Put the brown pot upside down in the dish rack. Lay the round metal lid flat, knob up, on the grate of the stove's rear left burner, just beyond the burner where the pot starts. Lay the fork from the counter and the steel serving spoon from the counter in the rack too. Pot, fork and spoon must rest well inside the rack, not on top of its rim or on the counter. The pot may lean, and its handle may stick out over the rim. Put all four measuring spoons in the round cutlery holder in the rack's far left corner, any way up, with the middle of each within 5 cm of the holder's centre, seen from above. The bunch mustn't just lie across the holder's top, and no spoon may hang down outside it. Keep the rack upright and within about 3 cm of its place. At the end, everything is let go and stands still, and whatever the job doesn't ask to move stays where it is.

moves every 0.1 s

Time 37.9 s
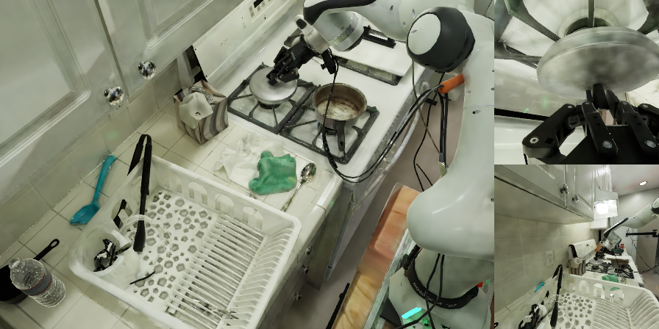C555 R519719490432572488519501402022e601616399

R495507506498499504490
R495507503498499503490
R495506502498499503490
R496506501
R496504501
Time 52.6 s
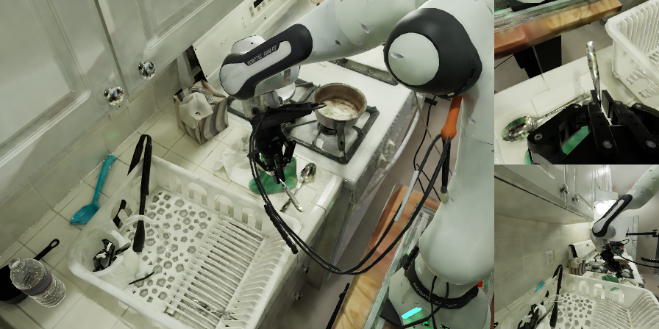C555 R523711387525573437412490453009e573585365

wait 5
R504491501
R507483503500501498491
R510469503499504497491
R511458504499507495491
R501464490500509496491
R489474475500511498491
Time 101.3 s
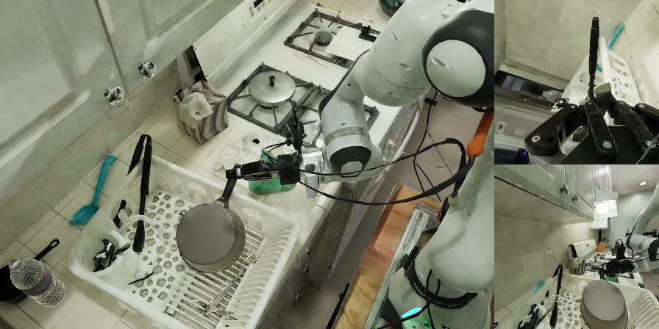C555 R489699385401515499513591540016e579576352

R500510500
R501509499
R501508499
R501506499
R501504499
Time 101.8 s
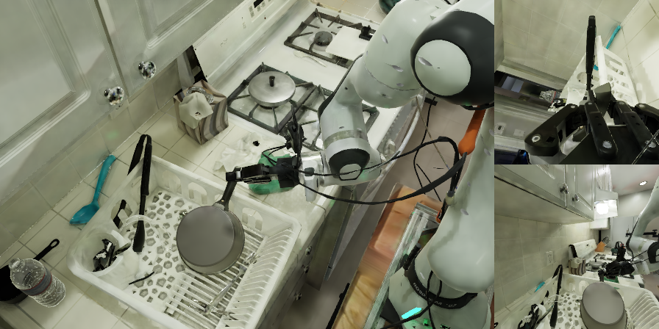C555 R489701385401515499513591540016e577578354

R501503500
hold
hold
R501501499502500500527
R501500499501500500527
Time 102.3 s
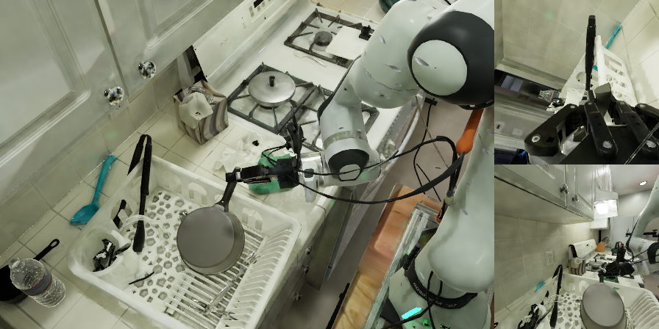C555 R489702385401514499512590542021e577578354

R501500500501500500526
R502502500501500499517
R503503500501500499508
R503503499
R502503499
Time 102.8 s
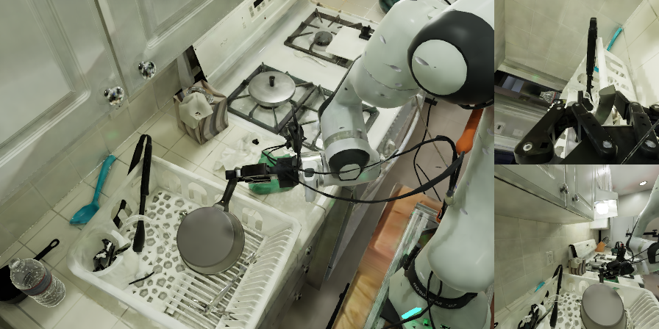C555 R489701385401513499512590542043e577578354

R502503498
R501503497
R501503497
R501502497
R501502499
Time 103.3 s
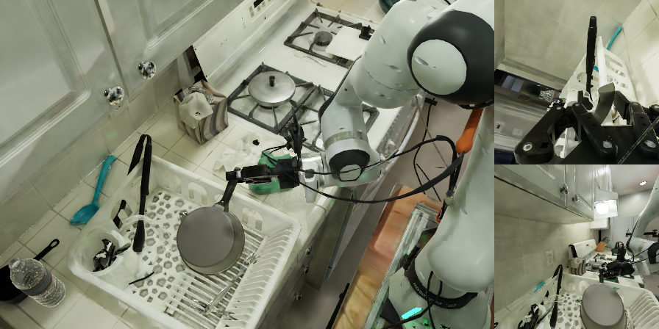C555 R489702385401514499512590542043e577578355

hold
hold
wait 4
R503499500
R507498501
R516497502
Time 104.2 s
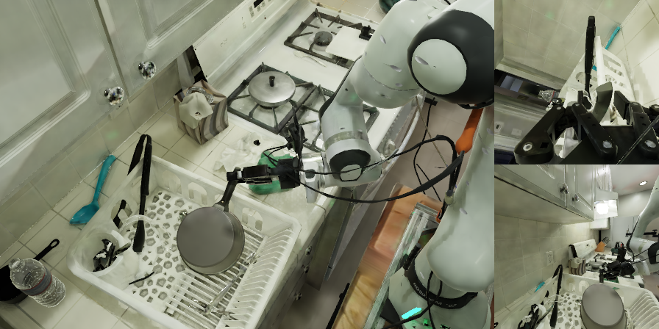C555 R490702385401514499513590542043e577578355

R525495503
R533491508
R537486512
R538478518
R534474520
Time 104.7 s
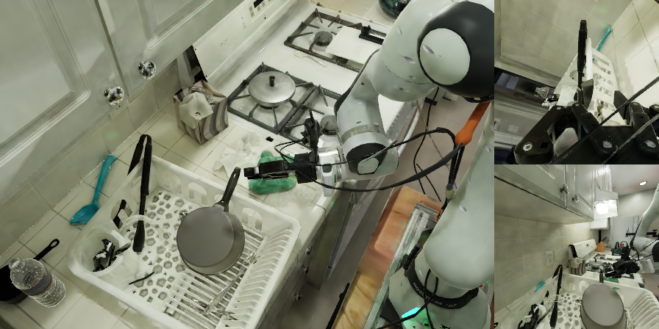C555 R501703389402517499515589544043e582577355

R525474517499501503500
R519474515498500503500
R515477511497500503500
R513479510497500503500
R511481510497500503500
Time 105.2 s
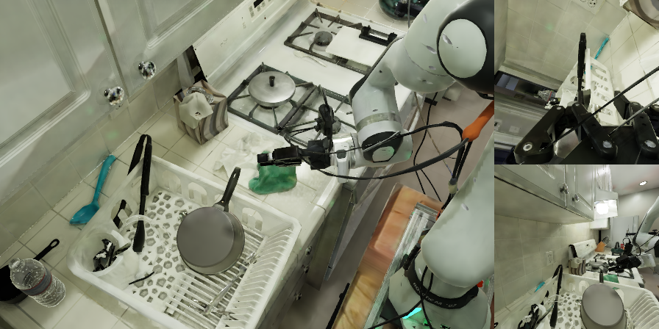C555 R509698396401517500515588544043e588575353

R509483509497500503500
R507484508498499503500
R506484507498499503500
R505485508498499503500
R505484508497500503500
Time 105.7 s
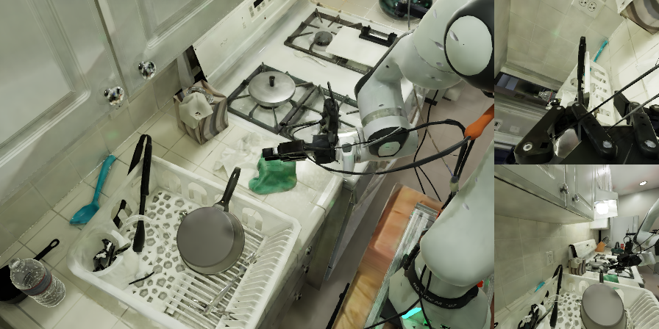C555 R511696398401517500515588544043e590574353

R505485507497500503500
R503486505497500503500
R502487503498499503500
R500488502498499503500
R500489501497499503500
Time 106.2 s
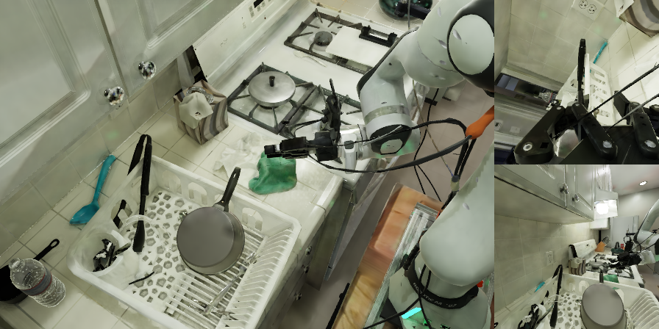C555 R512695400401517500515588544043e590574352

R500489501497499503500
R500489501497500503500
R500491502
R500493501
R499496499
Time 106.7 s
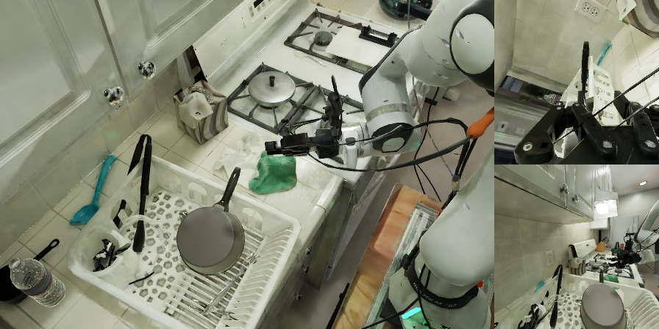C555 R513692400401514500513590542043e591574352

R499499498
R499500498
R499501498
R499501498
R499501498
R500501499
hold
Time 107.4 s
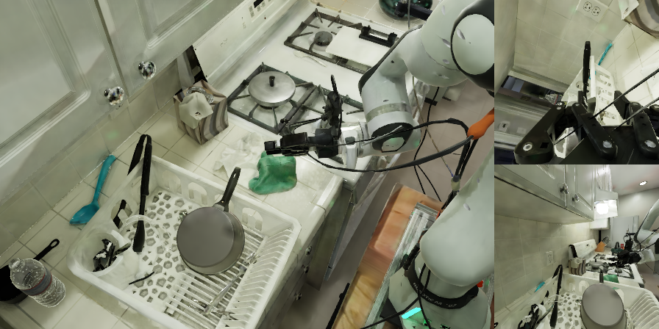C555 R512692400401514499512590542043e591574351

hold
hold
hold
hold
hold
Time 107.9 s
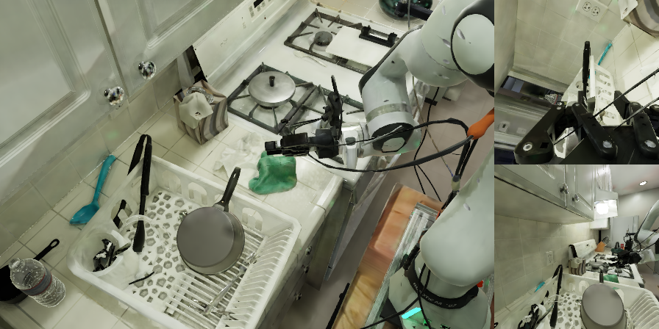C555 R512692400401514499513590542043e591574351

hold
hold
hold
hold
hold
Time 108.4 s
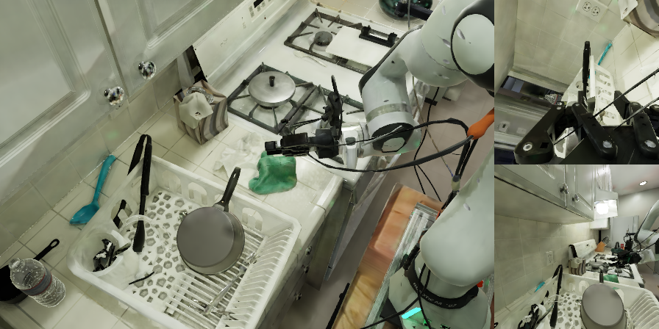C555 R512692400401514499513590542043e591574351

done
